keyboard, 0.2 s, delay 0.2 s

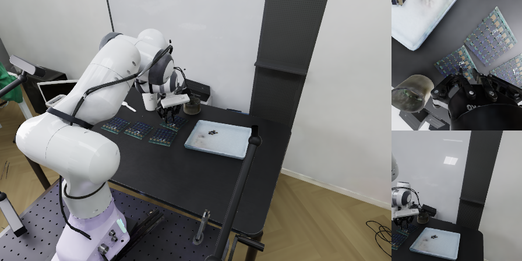R -151 832 1117, -2 100 -1, -90 -2 -43, 35. Camera 862, -1 63 78, 100 1 0

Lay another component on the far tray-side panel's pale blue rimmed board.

> d1 e17
